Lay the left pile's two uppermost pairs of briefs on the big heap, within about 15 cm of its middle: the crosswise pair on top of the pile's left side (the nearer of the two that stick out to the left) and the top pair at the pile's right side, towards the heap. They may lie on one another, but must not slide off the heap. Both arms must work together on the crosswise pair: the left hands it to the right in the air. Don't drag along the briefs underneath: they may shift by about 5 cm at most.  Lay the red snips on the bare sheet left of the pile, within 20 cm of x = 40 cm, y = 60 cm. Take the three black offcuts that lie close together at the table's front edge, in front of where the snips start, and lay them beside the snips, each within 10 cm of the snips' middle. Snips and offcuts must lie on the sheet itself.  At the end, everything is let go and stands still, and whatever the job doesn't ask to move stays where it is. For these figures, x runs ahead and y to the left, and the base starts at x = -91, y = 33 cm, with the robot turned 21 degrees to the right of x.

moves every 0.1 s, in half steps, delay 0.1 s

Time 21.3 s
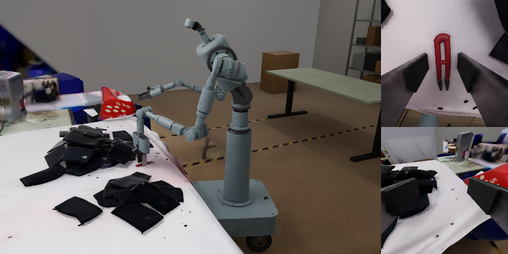C520 R401668856407535493493500600088e557668876 L427729703500600501445499583050e502665662 E500566

L500506498500500500460
L500500500500500500460
L500500500500500500467
L500500500500500500479
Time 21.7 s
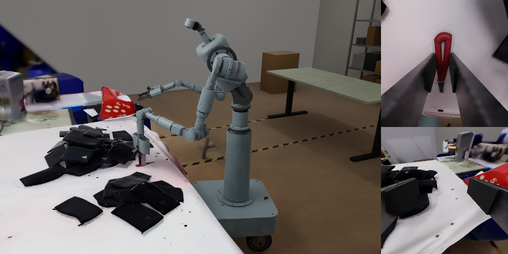C520 R401668856407535493493500600088e557668876 L427730703500600501445499583021e502665660 E500566

L500500500500500500479
L500500500500500500479
L500490500
L500482500
L498480500
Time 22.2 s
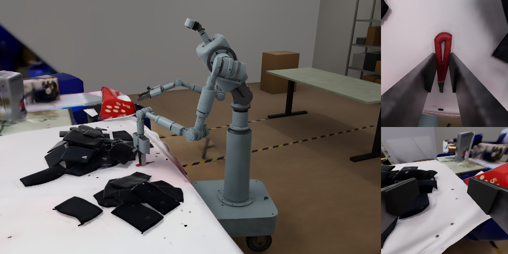C520 R401668856407535493493500600088e557668876 L427729703500600501445500583021e501664660 E500566

L498480500
L500480500
L500480500
L500480500
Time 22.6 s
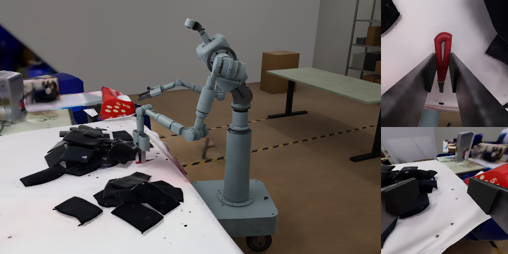C520 R401668856407535493493500600088e557668876 L427725703500600500445500583021e501664660 E500566

L500478500
L498488502
hold
hold
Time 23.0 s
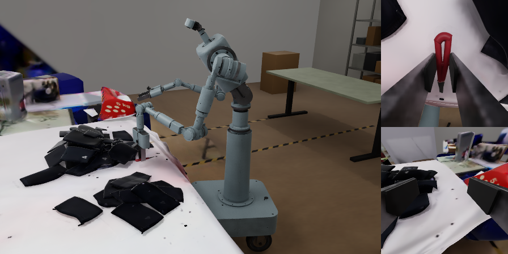C520 R401668856407535493493500600088e557668876 L427722703500600500445500583021e500664660 E500566

hold
L497496480e503500492
L491486425e506502470
L487472361496502498490e511500447
L488454309e514496429
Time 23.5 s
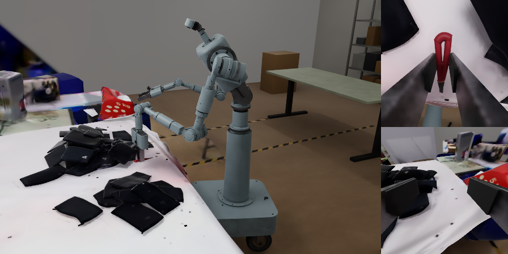C520 R401668857407535494493500600088e557668876 L426719692500600500446500584021e501664656 E500566

L494436277496502502490e519494415
L508422266494502504490e523488411
L521414277494502506490e523486415
L530414307494504506490e522484427
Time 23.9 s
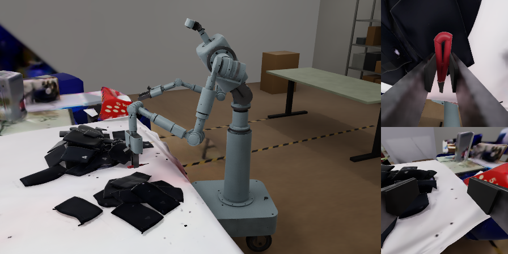C520 R401668857407535494493500600088e557668876 L426704645499600496449503586021e505662639 E500566

L531428354496502506490e517486445
L519454413498500506490e512492467
L508482466e505496486
L502498494
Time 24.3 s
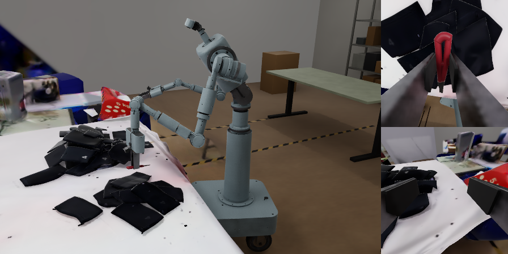C520 R401668856407535493493500600088e557668876 L432691617495600493449503586021e508660628 E500566

hold
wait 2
L501504488e500498496
L509518448498498496490e507496484
L523538399497494492490e514492471
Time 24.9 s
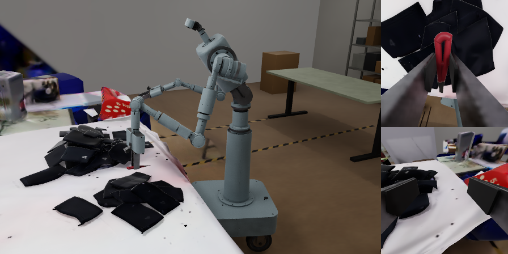C520 R401668856407535493493500600088e557668876 L432692616496600493450504587021e509659627 E500566

L539552354499490490490e525488459
L564560318499488488490e529484448
L591562291501486488490e536480442
L619560281503484490490e540476440
